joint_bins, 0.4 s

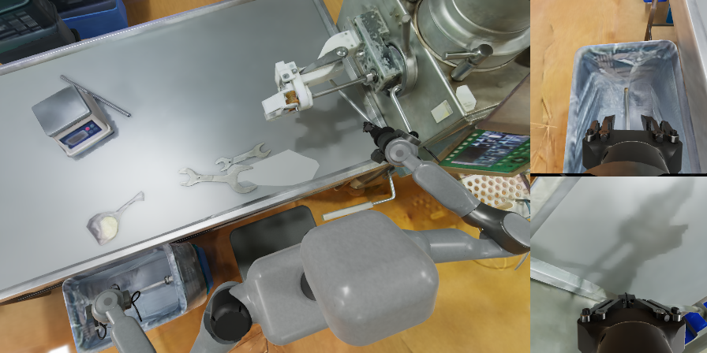R joints 39 -17 -82 124 -49 8 -50, 451 -474 177, 66 -18 -73, 57 75 33, 0. L joints 121 -46 -86 -104 -126 19 -72, 113 714 37, 0 45 -90, 100 1 0, 49. Camera 115 85 1212, 24 -8 -97, -33 -94 0

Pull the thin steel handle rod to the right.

128 128 127 125 127 123 129 0 128 128 128 128 128 128 128 140
